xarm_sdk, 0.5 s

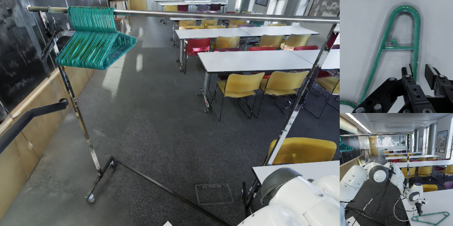R 612 -234 36, 6 -6 -100, 64 77 -1, 27. Camera -117 -14 994, 55 58 -60, 72 -69 -1
arm.set_servo_cartesian([612.3, -233.6, 35.6, -179.5, 5.2, 140.2])
arm.set_gripper_position(259)

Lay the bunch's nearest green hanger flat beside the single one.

arm.set_servo_cartesian([596.3, -133.1, 130.1, -183.7, -0.8, 145.2])
arm.set_gripper_position(257)
